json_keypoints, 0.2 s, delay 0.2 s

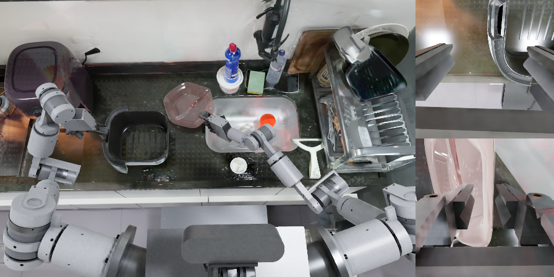R 535 54 31, 57 52 -64, -47 -43 -77, 25. L 392 468 205, -1 -1 -100, -1 -100 1, 74. Camera -14 37 1298, 34 0 -94, -1 -100 0
{"right": {"points": [466.8, -8.4, 107.6, 545.7, 63.4, 48.2, 524.2, 43.7, 13.2]}, "left": {"points": [392.5, 468.9, 325.0, 391.3, 420.7, 205.5, 392.3, 514.5, 204.5]}}

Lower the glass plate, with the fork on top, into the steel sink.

{"right": {"points": [466.2, -8.2, 107.2, 539.5, 58.1, 38.4, 530.1, 49.5, 23.0]}, "left": {"points": [392.4, 469.0, 325.0, 391.3, 420.6, 205.6, 392.3, 514.5, 204.4]}}
